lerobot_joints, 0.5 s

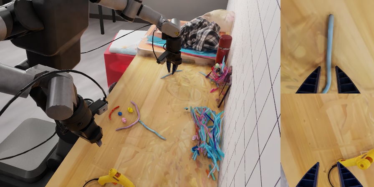R joints -31 -99 51 -118 82 -45 42, 280 -307 162, 10 32 -94, 95 -31 0, 29. L joints -47 54 -50 -37 -99 -63 42, 401 462 18, 0 -1 -100, -87 50 0, 24. Camera 614 -822 831, -24 76 -61, 95 30 -1
{"right_j1.pos": -30.5, "right_j2.pos": -98.6, "right_j3.pos": 51.1, "right_j4.pos": -118.4, "right_j5.pos": 81.9, "right_j6.pos": -44.6, "right_j7.pos": 42.5, "right_grip.pos": 28, "left_j1.pos": -47.3, "left_j2.pos": 53.8, "left_j3.pos": -50.0, "left_j4.pos": -37.2, "left_j5.pos": -99.1, "left_j6.pos": -63.4, "left_j7.pos": 42.2, "left_grip.pos": 23}

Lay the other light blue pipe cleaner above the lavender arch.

{"right_j1.pos": -30.5, "right_j2.pos": -98.6, "right_j3.pos": 51.1, "right_j4.pos": -118.4, "right_j5.pos": 81.9, "right_j6.pos": -44.6, "right_j7.pos": 42.5, "right_grip.pos": 28, "left_j1.pos": -47.8, "left_j2.pos": 52.3, "left_j3.pos": -50.0, "left_j4.pos": -34.2, "left_j5.pos": -99.0, "left_j6.pos": -62.9, "left_j7.pos": 43.7, "left_grip.pos": 20}
